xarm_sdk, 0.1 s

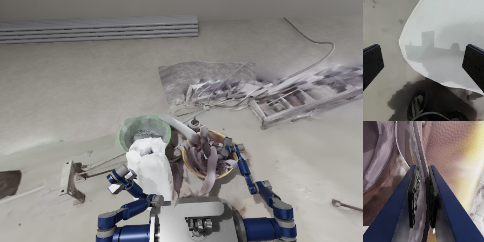R 691 -337 232, 61 -7 -79, 73 -32 60, 9. L 327 393 412, 28 -1 -96, 63 -75 20, 86. Camera -89 51 1510, 65 -2 -76, -5 -100 -2
right.set_servo_cartesian([691.0, -336.9, 232.0, 142.6, -8.1, 72.6])
right.set_gripper_position(85)
left.set_servo_cartesian([326.9, 393.4, 412.3, 168.4, -11.9, 42.5])
left.set_gripper_position(850)

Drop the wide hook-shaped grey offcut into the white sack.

right.set_servo_cartesian([694.8, -338.4, 242.1, 140.8, -3.6, 78.3])
right.set_gripper_position(0)
left.set_servo_cartesian([327.0, 393.6, 412.4, 168.4, -11.9, 42.5])
